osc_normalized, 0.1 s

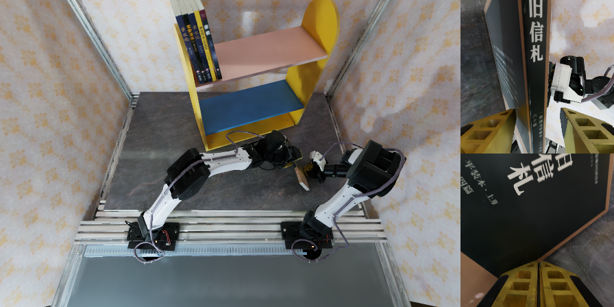R 265 -352 13, 33 70 -64, 88 -47 -6, 0. L 264 -272 121, 11 -87 -48, 7 -48 88, 43. Camera -112 1 854, 48 0 -87, -1 -100 0

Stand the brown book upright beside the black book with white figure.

[0.000, 0.000, 0.000, 0.000, 0.007, -0.007, 1.00, -0.002, 0.015, -0.029, 0.060, 0.015, 0.005, 0.09]
